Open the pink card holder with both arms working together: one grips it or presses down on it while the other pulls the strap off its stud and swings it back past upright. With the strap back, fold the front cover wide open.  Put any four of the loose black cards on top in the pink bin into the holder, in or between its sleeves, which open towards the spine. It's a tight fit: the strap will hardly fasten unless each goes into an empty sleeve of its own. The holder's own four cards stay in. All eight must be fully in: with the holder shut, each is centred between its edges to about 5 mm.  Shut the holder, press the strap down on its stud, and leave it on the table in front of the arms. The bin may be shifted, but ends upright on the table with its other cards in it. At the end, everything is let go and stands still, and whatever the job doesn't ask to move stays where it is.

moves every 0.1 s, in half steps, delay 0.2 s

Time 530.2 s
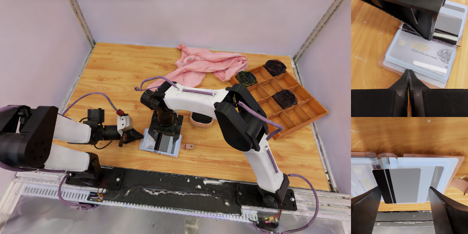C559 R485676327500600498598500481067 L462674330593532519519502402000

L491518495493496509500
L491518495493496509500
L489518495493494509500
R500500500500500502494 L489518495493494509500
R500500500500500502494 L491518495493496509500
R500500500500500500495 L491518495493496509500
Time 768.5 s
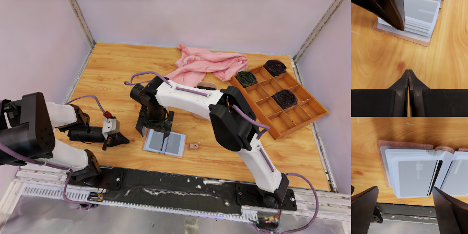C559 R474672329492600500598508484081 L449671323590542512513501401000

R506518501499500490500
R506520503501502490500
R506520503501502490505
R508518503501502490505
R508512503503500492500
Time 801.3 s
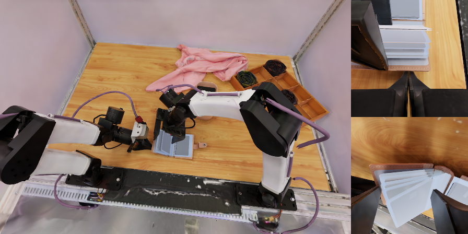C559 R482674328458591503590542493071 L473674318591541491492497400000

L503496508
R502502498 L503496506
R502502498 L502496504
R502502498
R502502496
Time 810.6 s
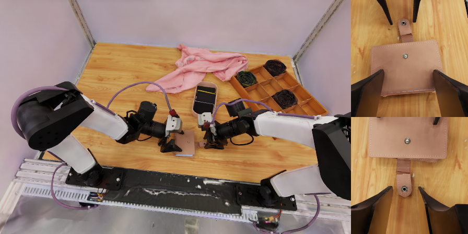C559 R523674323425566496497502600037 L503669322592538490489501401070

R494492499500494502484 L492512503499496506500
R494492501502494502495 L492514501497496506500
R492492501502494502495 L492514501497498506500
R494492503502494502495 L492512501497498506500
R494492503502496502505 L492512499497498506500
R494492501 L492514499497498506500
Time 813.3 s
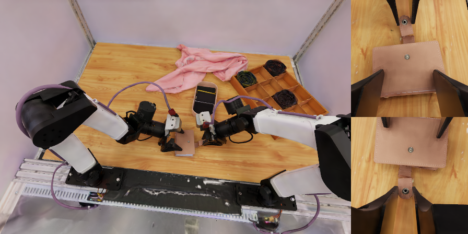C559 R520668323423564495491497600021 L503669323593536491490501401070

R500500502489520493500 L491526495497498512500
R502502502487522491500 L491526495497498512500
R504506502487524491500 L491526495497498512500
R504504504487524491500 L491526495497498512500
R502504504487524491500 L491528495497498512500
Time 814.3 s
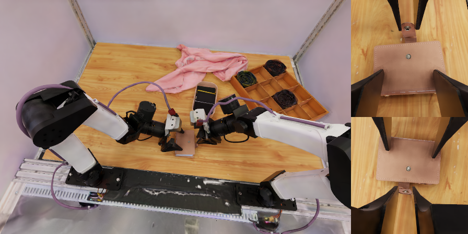C559 R515664322423564499496497600020 L503669323593535491490501401070

R513510507491518493500 L489528495497498512500
R513510507491516493500 L489528495497498512500
R512510505493514495500 L489528495497498512500
R511510505495510494500 L489528495497498512500
R511510505498506496500 L489528495497498512500
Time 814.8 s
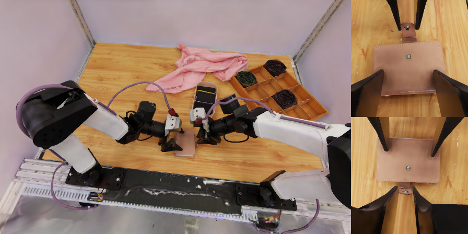C559 R515664322423564500501501600020 L503669323593535491490501401070

R508510503 L489528495497498512500
R508508503 L489528493497498512500
R506508501 L489528493497498512500
R506508501 L489528493497498512500
R506508499 L489528495497498512500
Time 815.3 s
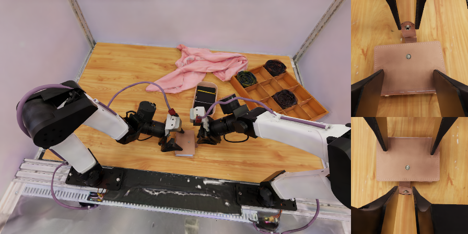C559 R516665323424565501503502600020 L503669323593535491490501400070

R506508499 L489528493497498512500
R504508500 L489528493497498512500
R504508500 L489528493497498512500
R504506500 L489528493497498512500
R502506500 L489528493497498512500
R502506500 L489526493497498512500
R500504500 L489526493497500512500
L489526493497500512500
L489526493497500512500
R492498501 L489526493499500512500
R484494501 L489526493499500512500
R474496504 L489526493497500512500
R468496507 L489526493497500512500
R465500509 L489526493497500512500
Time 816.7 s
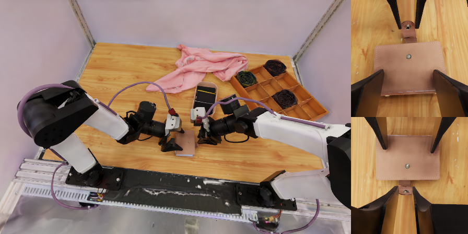C559 R516665323424565501503502600020 L503669323593535491490501400070

R465504509 L489526493499500512500
R477504508500504498514 L489526493499500512500
R485502509500506496510 L489526493497500512500
R491496507500506498507 L489526493497500512500
R488490505 L489526493497500512500
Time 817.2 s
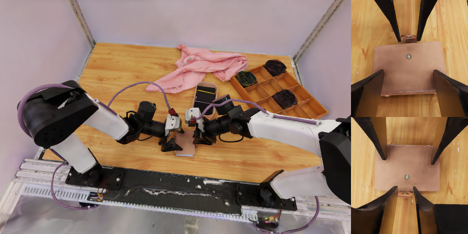C559 R512667323425566501502501600032 L503669323593535491490501400070

R486488501 L489526493497500512500
R486488499 L489526493499500512500
R488488499 L489526493499500512500
R506482501499502510500 L489526493497500512500
R526476504500504518500 L489526493497500512500
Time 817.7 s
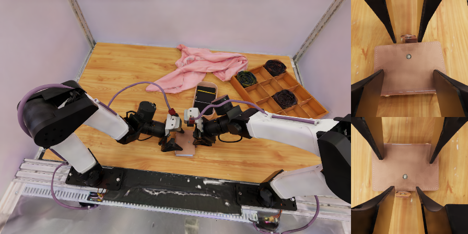C559 R511667323425567502504501600031 L503669323593535491490501400070

R528476503502506526500 L489526493497500512500
R528482493503504530500 L489526493499500512500
R511490491504498524470 L489526491497500512500
R499490492502494518470 L489526491497500512500
R496490500505496512481 L489526491497500512500
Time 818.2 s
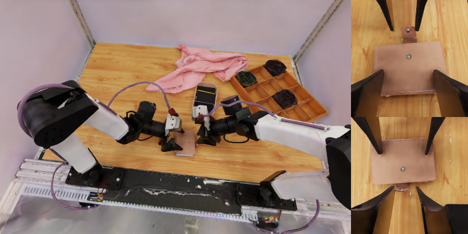C559 R515665323419559505508503600020 L503669324593535492491501400070

R496492500505496510482 L489526491497500512500
R496492500505496510482 L489526491497500512500
R496492500505496510490 L489526491497500512500
R492492501505496510490 L489526491497500512500
R486492501505496508490 L489526491497500512500
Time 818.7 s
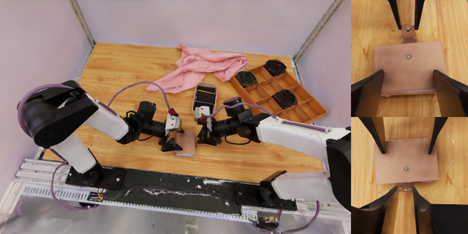C559 R516665323418558505508503600019 L503669324593535492491501400070

R474496502505496506490 L489526491497500512500
R464498503505496506490 L489526491497500512500
R456502506504498504490 L489526491497500512500
R454508506 L489526491497500512500
R464508505 L489526491497500512500
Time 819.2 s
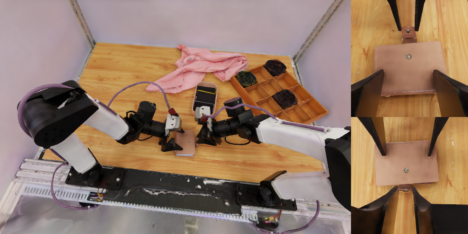C559 R514665323417556505508503600020 L503669324593535492491501400070

R476514506 L489526491497502512500
R484516505 L489526489497502512500
R488518505 L489526489497502512500
R494522505 L489526491499502512500
R498526504 L491524491499502512500
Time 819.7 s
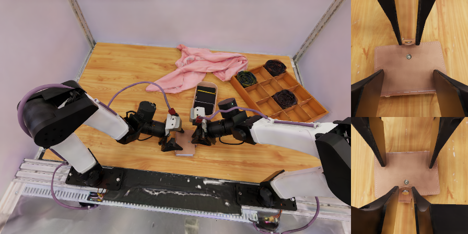C559 R510666324416554504506502600019 L503669324593535492491501400070

R502530504 L491524491499502510500
R506532503 L491524491499502510500
R508530503501504494490 L491524491499502512500
R510530503499504492490 L489526489497502512500
R510528501499504490490 L489526489497502512500
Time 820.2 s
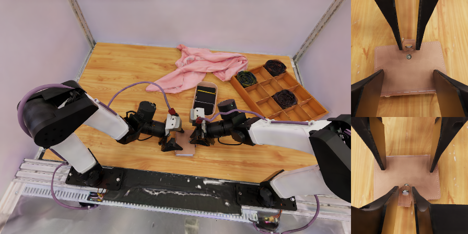C559 R509667324414551504505501600019 L503669324593535492491501400070

R510528501497504490490 L491524491499502510500
R510528501497504488490 L491524491499502510500
R510528501497504488490 L491526491499502512500
R510526499499504488490 L489526489497502512500
R512526501499504488490 L489526489497502512500
R506516501499506488509 L489526489497502512500
R500506502497506488500 L491524491499502512500
R494504503497506488500 L491524491499502512500
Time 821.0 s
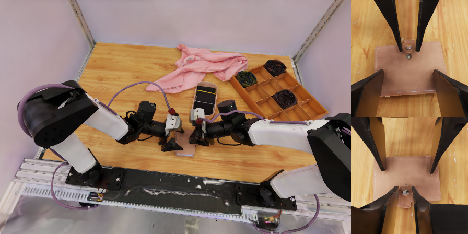C559 R508667324414550503505501600019 L503669324593535492491501400070

R490504505497506490500 L491524491499502510500
R490506505497506490500 L491524491499502510500
R492510505497506492500 L491524491499502510500
R494516505495504494500 L489526489497502512500
R496520504495504494500 L489526489497502512500
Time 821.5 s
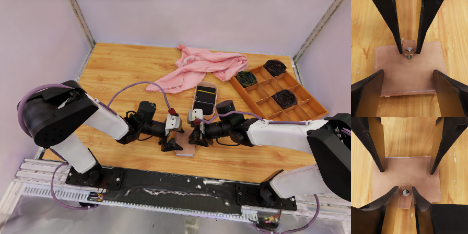C559 R508667324415553505505500600020 L503669324593535492491501400070

R498518504495504494500 L489526489497502512500
R502514504495506494500 L489526489497502512500
R505510506497506494500 L489524491499502512500
R504508504497506494500 L491524491499502510500
R504508504497506494500 L491524491499502510500
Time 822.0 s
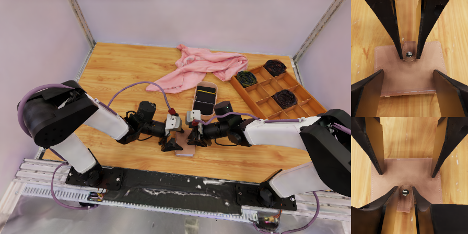C559 R506669324415552504504500600020 L503669324593535492491501400070

R504508504497506494500 L491524491499502512500
R504508504497506494500 L489526489497502512500
R507508505497506494500 L489526489497502512500
R506508503497504494500 L491524491499502512500
R504506504498504496500 L491524491499502512500
R504506500 L491524491499502510500
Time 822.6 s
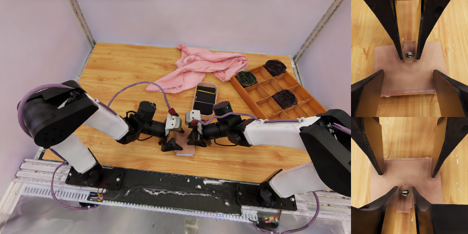C559 R506669324415553504505500600020 L503669324593535492491501400070

R504504500 L491524491499502510500
R504504500 L491524491499502510500
R504504500 L489526489497502512500
R504504500 L489526489497502512500
R504504500 L489526489497502512500
R504504500 L489526489497502512500
R504504500 L489526491499502512500
R504504500 L491524491499502512500
R504504500 L491524491499502510500
R504504500 L491524491499502510500
R504498500 L491524491499502512500
R504494500 L489526489497502512500
R502488500 L489526489497502512500
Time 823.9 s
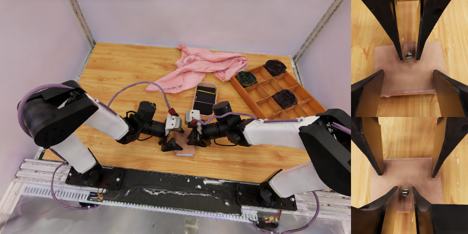C559 R506670324416554504506501600020 L503669324593535492491501400070

R502484500 L491524491499502510500
R502484500 L491524491499502510500
R502484498 L489526489497502512500
R500484498 L489526489497502512500
R500486498 L489526489497502512500
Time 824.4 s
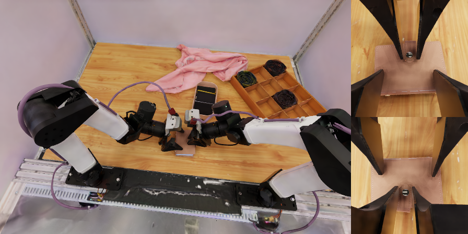C559 R507669324417555504507503600020 L503669324593535492491501400070

R500486498 L489524489497502512500
R498486498 L489524489497502512500
R498486498 L489524489497502512500
R498486498 L489524489497502512500
R498486498 L489524489497502512500
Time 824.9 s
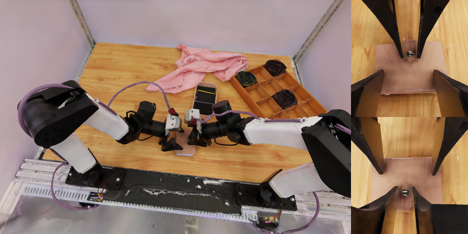C559 R507669324417556505507503600020 L503669324593535493492501400070

R496488498 L489524487497502512500
R496490500 L489526487497502512500
R494492501502496504500 L489526487497502512500
R494492501502496504500 L489524487497502510500
R494492501502496504500 L489524487497502510500
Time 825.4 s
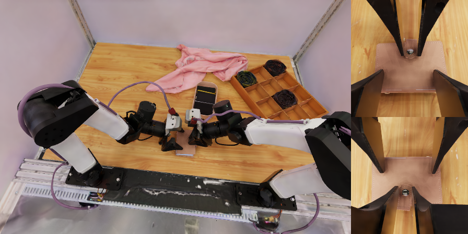C559 R507669324418556505508503600020 L503669324593535493492502400070

R496494500502496504514 L489526487497502512500
R496496500502496504511 L489528487497502512500
R498484500502496504508 L489526487497502512500
R498472496500496504500 L489526487497502512500
R497468494500494504500 L489526487497502512500
R498466496500494504500 L489526487497502512500
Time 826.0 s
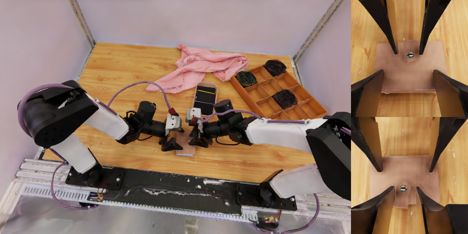C559 R508668324418556507509502600031 L503669324593535493492502400070

R495480494498494502500 L489526487497502512500
R495492490496494502500 L489526487497502512500
R493498489496492502500 L489526487497502512500
R491496491498492502500 L489526487497502512500
R489496491498492504500 L489526487497502512500
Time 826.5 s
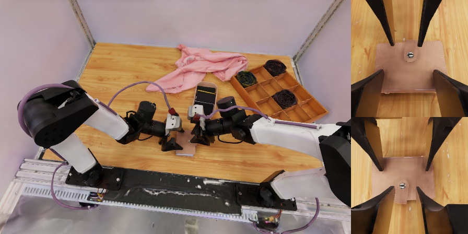C559 R509664325417556508510501600031 L503669324593535493492502400070

R489494493498494504500 L489524487497502510500
R489494495500494504500 L489524487497502510500
R492496497 L489526487497502512500
R494498499 L489526487497502512500
L489526487497502512500
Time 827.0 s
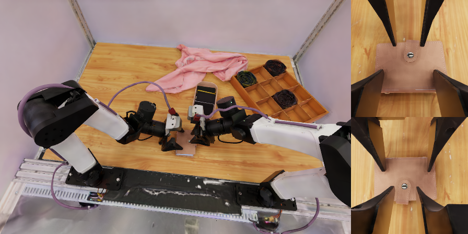C559 R509663324417555506508501600031 L503669324593535493492502400070

L489526487497502512500
L489526487497502512500
L489526487497502512500
L489526487497502512500
L489526487497502512500
L489526487497502512500
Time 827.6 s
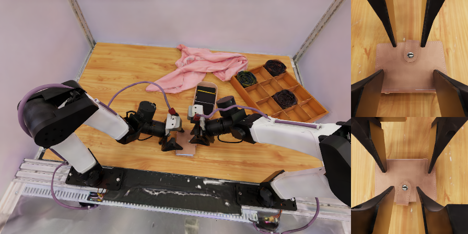C559 R509663324417555505508502600031 L503669324593535493492502400070

L489524487497502510500
R498504498500500500469 L489524487497502510500
R496508498500500500469 L489526487497502512500
R498514498500500500481 L489526487497502512500
R500518498 L489526487497502512500
R502524498 L489526487497502512500
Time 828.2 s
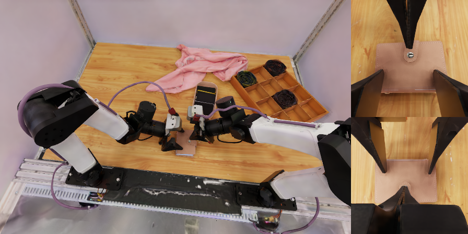C559 R508664324416555505507502600000 L503669324593535493492502400070

R504532496 L489526487497502512500
R507538491 L489526487497502512500
R511540487 L489526487497502512500
R513536487 L489526487497502512500
R513530489 L489524487497502510500
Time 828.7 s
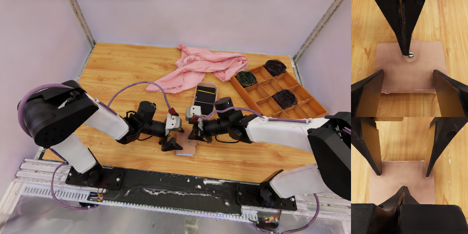C559 R507667325416554505507501600000 L503669324593535493492502400070

R515530489 L489524487497502510500
R517532488 L489526487497502512500
R517530486 L489526487497502512500
R517530484496502496500 L489526487497502512500
R518530482493502495500 L489526487497502512500
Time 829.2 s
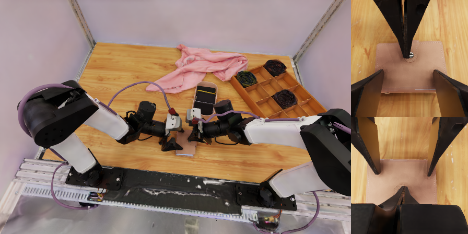C559 R507669325415552505506499600000 L503669324593535493492502400070

R519530484493502493500 L489526487497502512500
R521530486493504493500 L489526487497502512500
R519530484493504493500 L489526487497502512500
R519530486493504493500 L489526487497502512500
R519530486493504493500 L489524487497502510500
R521530486493504493500 L489524487497502510500
R513512491493504493500 L493512493497502512500
R508496497493504493500 L498498498497502512500
R508478497493504493500 L496480498497502510500
R510462497493504493500 L491462495499502510500
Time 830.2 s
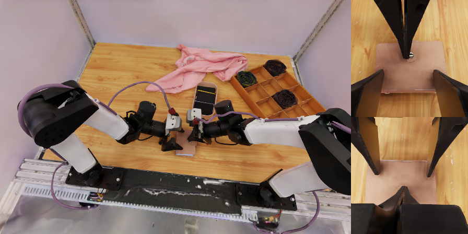C559 R507669325415552505506499600000 L503669324593536493492501400070

R512452499495504494500 L475442494499502514505
R518452496495504494500 L463420493499506514505
R520470494493504493500 L473414492501512508500
R519488492487512487514 L463416491503516512508
R517498492480520482509 L450432484500518518508
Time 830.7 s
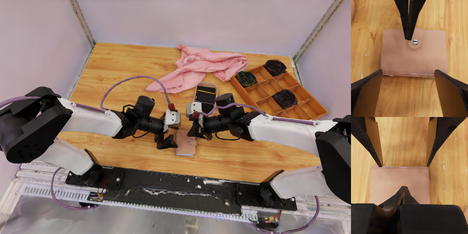C559 R506660327415552505505499600000 L496663327588548499499500400075

R516500497478528478508 L438436484498518522506
R516498503476534476506 L431432488500518520507
R514498503474536476508 L427434489502518520507
R516498505474538474506 L426438487502520520505
R517502507472540474509 L425442489502520522500
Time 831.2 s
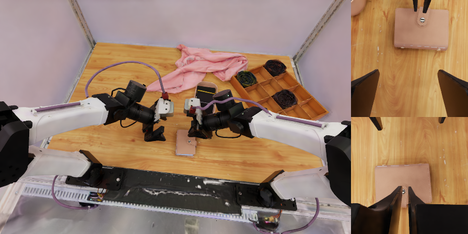C559 R506658327420559508515507599016 L483655331577563500500499400088

R517506509471540472509 L427442493502520522500
R519512508471540472506 L431444494502520518500
R521518508467542469509 L431452496502518520500
R521518508465546467508 L432460498500518524500
R521516506471540470506 L449466497500518518500
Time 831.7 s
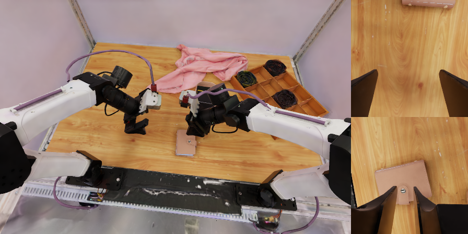C559 R506656329428568513532516593026 L466650335563578499499500400088

R521518510469542471509 L479468494501516508500
R521520510467546469509 L503472490502516496500
R520520516465550465515 L519470490503514490500
R518520516463552463509 L526468494505512486500
R521520514462552461514 L530468497505510484500
